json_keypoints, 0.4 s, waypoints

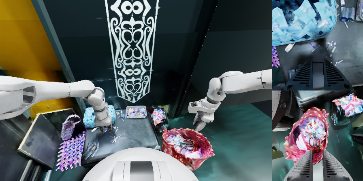R 456 -371 341, 0 0 -100, 99 -13 0, 34. L 475 229 257, 0 0 -100, 4 -100 0, 35. Base. Camera 44 24 972, 78 0 -62, 0 -100 0
{"right": {"points": [455.9, -370.6, 461.2, 429.7, -367.4, 341.1, 482.8, -374.5, 341.3]}, "left": {"points": [475.3, 228.5, 377.1, 475.8, 201.2, 257.1, 473.8, 256.1, 257.1]}, "base": [0.0, 0.0, 0.000]}

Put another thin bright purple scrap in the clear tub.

{"right": {"points": [455.9, -370.8, 461.2, 428.7, -367.2, 341.1, 483.9, -374.7, 341.3]}, "left": {"points": [523.4, 110.5, 404.5, 547.3, 78.7, 288.2, 558.6, 130.7, 288.4]}, "base": [0.0, -0.2, 0.000]}
